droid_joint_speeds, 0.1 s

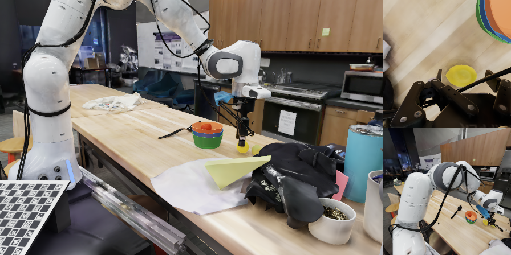R joints -21 25 -17 -113 11 136 7, 490 -363 40, -2 2 -100, 78 62 0, 81. Camera -303 -841 344, 72 64 -27, 67 -74 1

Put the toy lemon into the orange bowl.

[-0.01, 0.04, 0.01, 0.00, 0.02, 0.04, -0.01, 0.09]
